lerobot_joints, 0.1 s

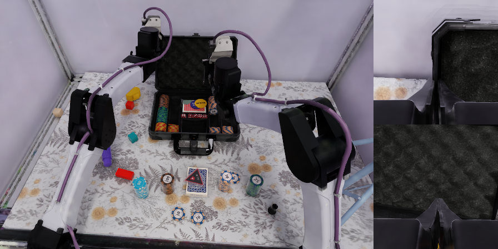R joints 28 121 84 34 18 0, 570 -48 214, 98 19 -2, 19 -98 1, 0. L joints -15 153 142 -5 -18 -5, 713 162 170, 97 6 -24, 6 -100 0, 5. Camera -112 -12 712, 65 4 -76, 7 -100 0
{"right_j1.pos": 28.4, "right_j2.pos": 121.4, "right_j3.pos": 84.3, "right_j4.pos": 34.4, "right_j5.pos": 18.0, "right_j6.pos": 0.1, "right_grip.pos": 0, "left_j1.pos": -15.4, "left_j2.pos": 152.6, "left_j3.pos": 141.7, "left_j4.pos": -4.7, "left_j5.pos": -18.2, "left_j6.pos": -5.4, "left_grip.pos": 6}

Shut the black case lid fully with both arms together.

{"right_j1.pos": 28.4, "right_j2.pos": 121.4, "right_j3.pos": 84.3, "right_j4.pos": 34.4, "right_j5.pos": 18.0, "right_j6.pos": 0.1, "right_grip.pos": 0, "left_j1.pos": -15.3, "left_j2.pos": 147.7, "left_j3.pos": 133.8, "left_j4.pos": 0.0, "left_j5.pos": -18.9, "left_j6.pos": -4.0, "left_grip.pos": 0}
